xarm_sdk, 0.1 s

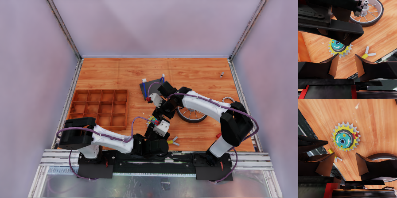R 197 -55 86, -2 42 -91, 91 -36 -19, 74. L 125 -24 77, 80 -39 -46, -49 -86 -12, 59. Camera -181 8 936, 51 3 -86, 2 -100 -2
right.set_servo_cartesian([196.5, -55.0, 85.5, -168.0, -22.1, 63.6])
right.set_gripper_position(714)
left.set_servo_cartesian([125.2, -23.7, 77.3, -165.6, -61.9, -42.3])
left.set_gripper_position(566)

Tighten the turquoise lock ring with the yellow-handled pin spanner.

right.set_servo_cartesian([203.6, -43.0, 93.7, -166.2, -38.7, 72.1])
right.set_gripper_position(726)
left.set_servo_cartesian([114.2, -37.6, 80.7, -167.6, -56.4, -54.7])
left.set_gripper_position(487)
